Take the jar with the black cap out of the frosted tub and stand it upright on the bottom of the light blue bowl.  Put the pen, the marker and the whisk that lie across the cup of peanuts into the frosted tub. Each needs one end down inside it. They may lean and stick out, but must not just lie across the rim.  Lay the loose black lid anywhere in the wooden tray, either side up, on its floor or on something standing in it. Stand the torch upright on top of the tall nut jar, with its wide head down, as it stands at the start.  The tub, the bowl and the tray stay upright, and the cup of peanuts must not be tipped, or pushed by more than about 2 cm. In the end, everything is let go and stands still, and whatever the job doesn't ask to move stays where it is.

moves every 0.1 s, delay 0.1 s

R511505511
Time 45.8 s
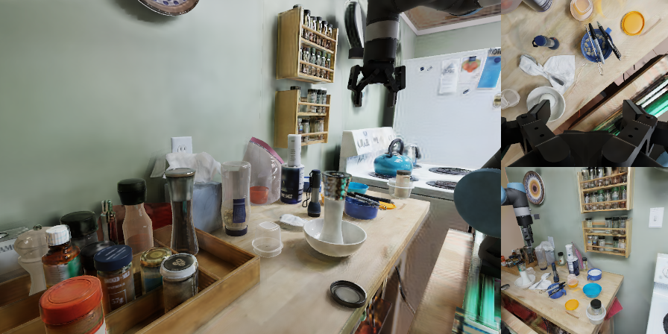C511 R581490426501600500600499510085

R522509522
R538519538
R545524546
R552531552
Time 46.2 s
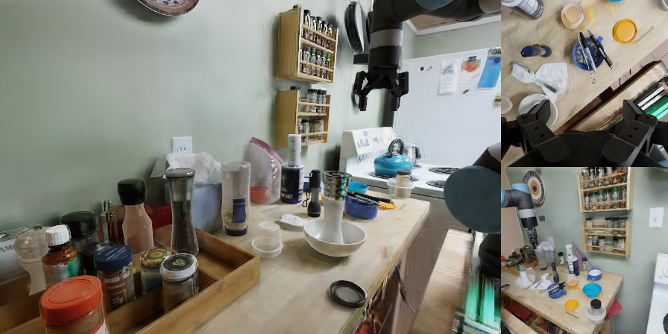C511 R590494435501600501600499510085

R553532552
R554534552
R553535552
R553536552
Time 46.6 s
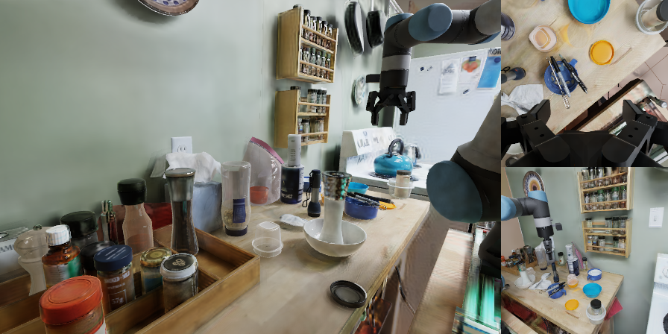C511 R609505455501600501600499510085

R552536552
R552536551
R552536551
R552537551
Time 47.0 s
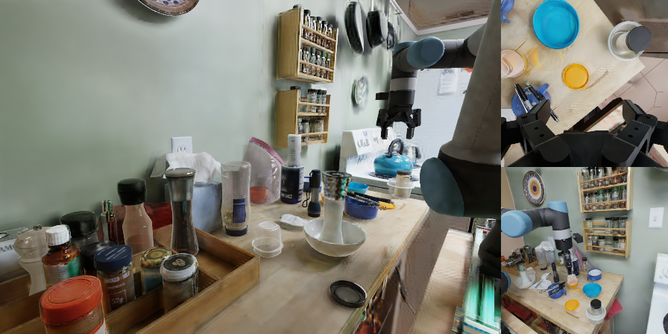C511 R628517474501600501600499510085

R551538551
R544537544
R538536538
R524529524499500501500
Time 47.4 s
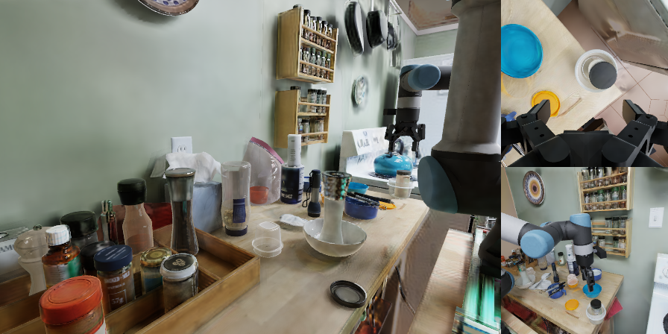C511 R647532493501600500600499510085

R515524515
R505512505
R503506502
hold
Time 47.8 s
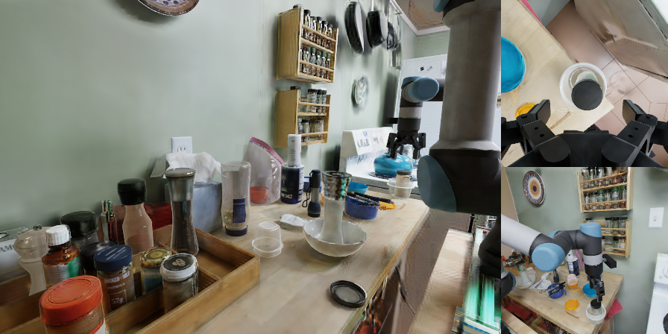C511 R651538497500600500600500510085

R500502499
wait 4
R500512498500500500486
R501523497500500500486
R501532497500500500485
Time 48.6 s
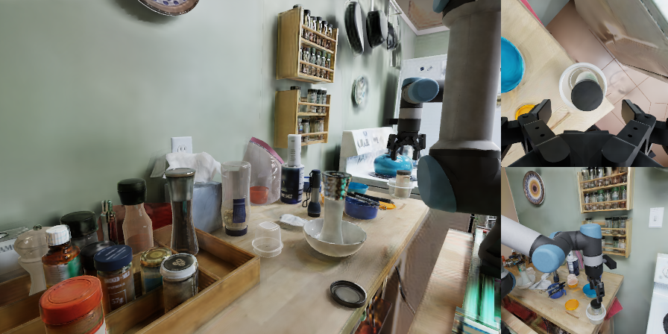C511 R651540497500600500600500510077

R501534498
R500528498
R500521499
R500511499
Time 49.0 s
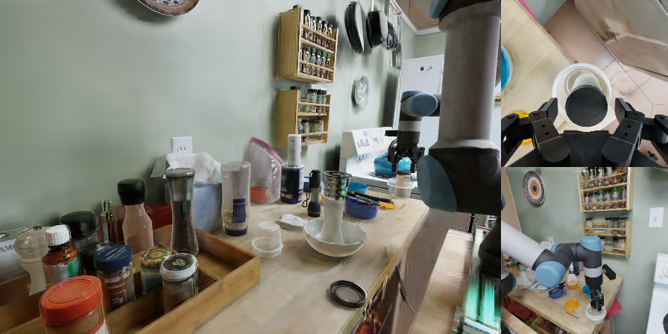C511 R651551497500600500600500510068

R500507500
R500503499500500500460
R500502500500500500460
R500501499500500500460
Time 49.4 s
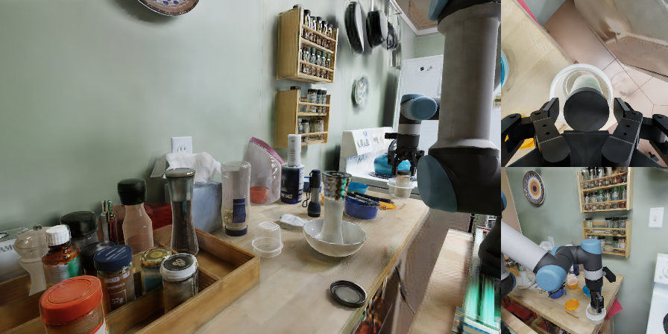C511 R651553497500600500600500510057

R500500500500500500460
R499500500500500500460
R499500500500500500460
R500500500500500500460
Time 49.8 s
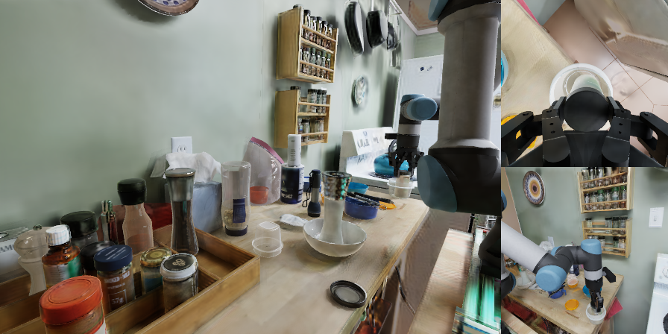C511 R651553496500600500600500510047

R500488500
R500475500
R500453500
R500441501
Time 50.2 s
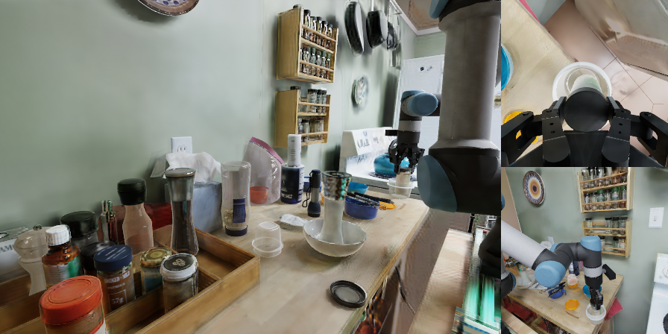C511 R651548496500600499600500510047

R479444497
R458456494
R435479493
R428493496
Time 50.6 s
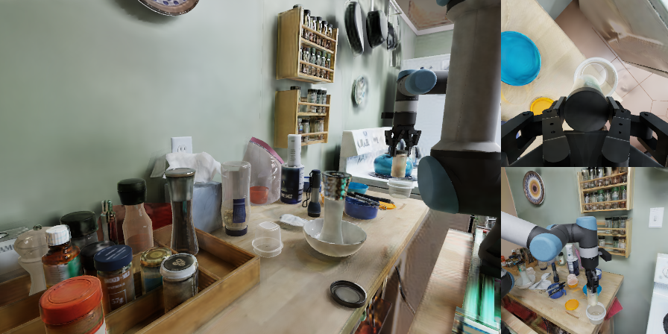C511 R642531495500600499600500510047

R425504506
R427505516
R437511522
R446515522
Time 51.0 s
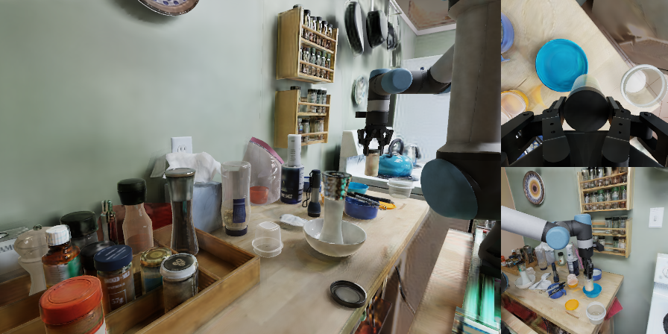C511 R616532497500600499600500510047

R468518515
R483518509
R496511503
R497505502
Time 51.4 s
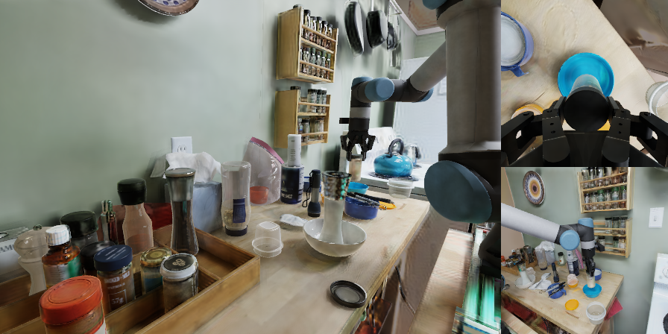C511 R605539502500600500600500510047

hold
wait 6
R501509500
R501518500
R501526499
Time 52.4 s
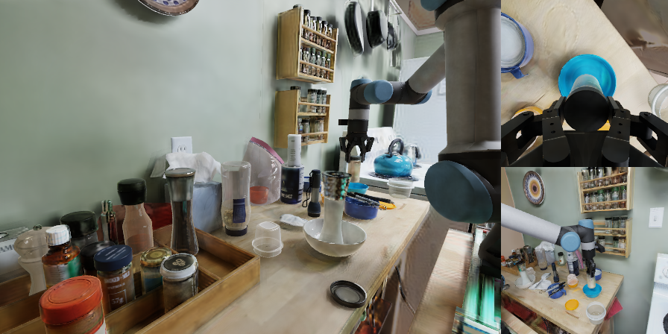C511 R604541502500600500600500510047

R501527499
R501524499
R501520499
R501513499
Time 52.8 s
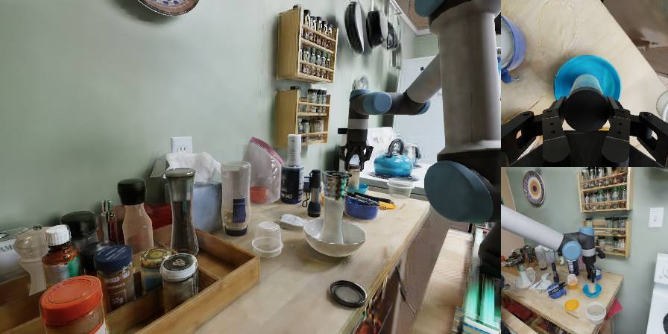C511 R604550503500600500600500510047

R501509498
R501504498499500500522
R501502498499500500522
R501501499500500500522
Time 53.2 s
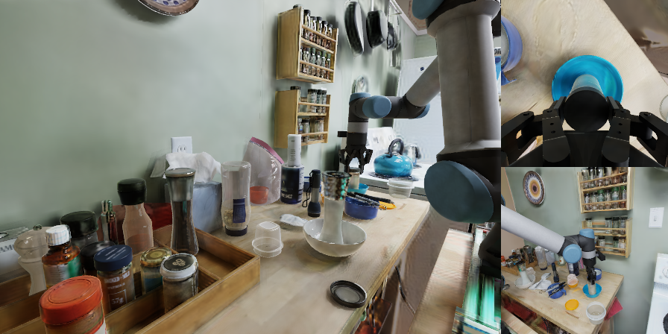C511 R604552502500600500600500510050

R501501499500500500514
hold
hold
hold
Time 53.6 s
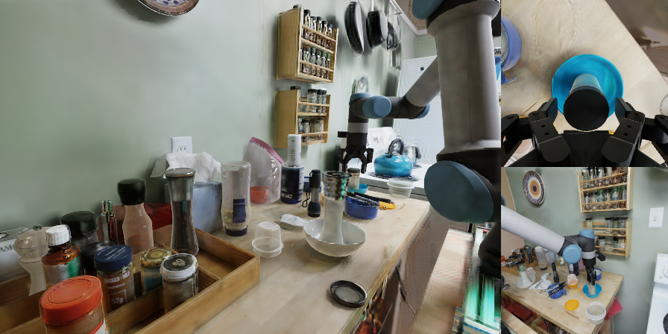C511 R604552502500600500600500510068

hold
R500487500
R500474500
R501466482500494500494
R502467463500487500494
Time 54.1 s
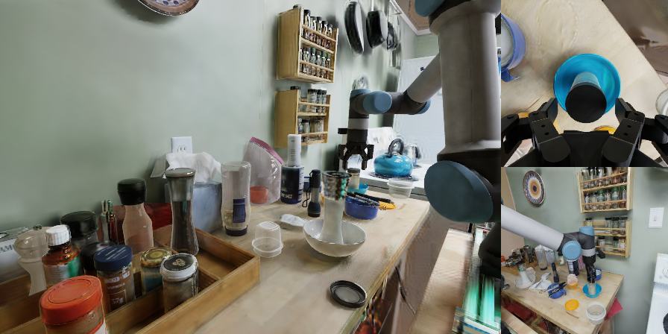C511 R604546501500600499599500511068

R502478440500481500486
R502487432501481500491
R503498425501481500483
R503500425500482500490
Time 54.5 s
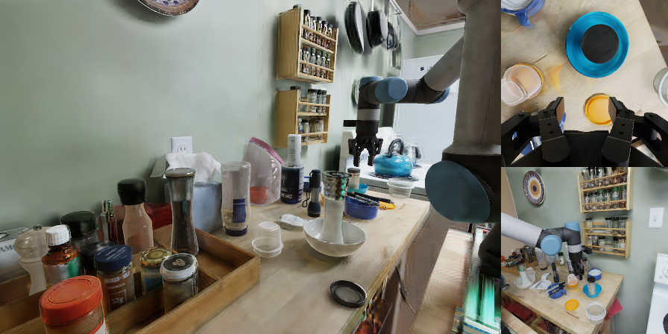C511 R605540481500600500595500532053

R503504425500482500484
R503506426500482500491
R502510435500483500487
R502513445500485500494
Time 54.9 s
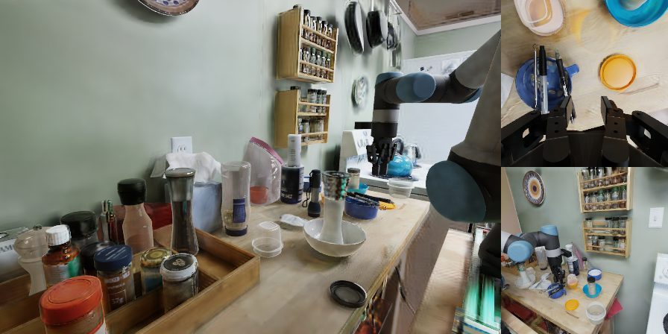C511 R606542450500600500584500555034

R501515465500490500494
R501516478500493500500
R500510492500497500500
R500504496
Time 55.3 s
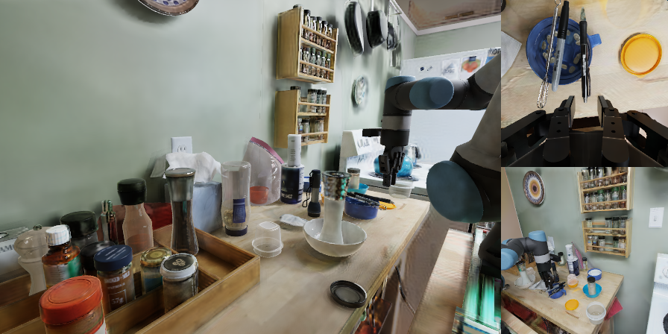C511 R606547441500600499578500563028

hold
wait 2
R500510500
R500519500
R501527500
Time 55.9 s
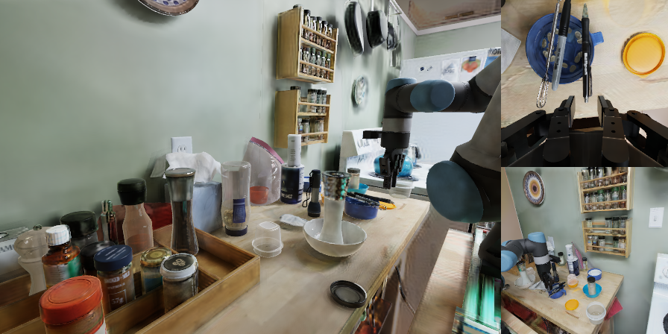C511 R606549441500600500577500563028

R501527500
R500524500
R500519499
R500512499
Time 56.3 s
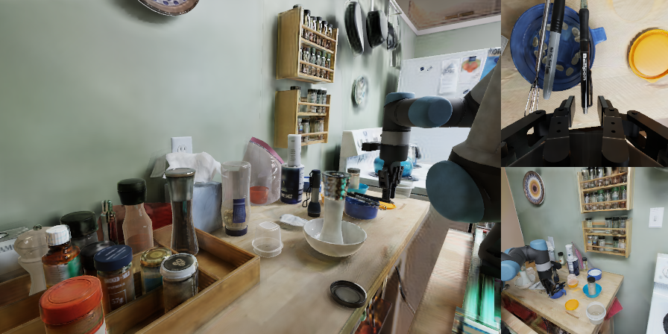C511 R607558441500600500577500563028

R500508499
R500504500500500500472
R500502499500500500472
R500501499500500500475
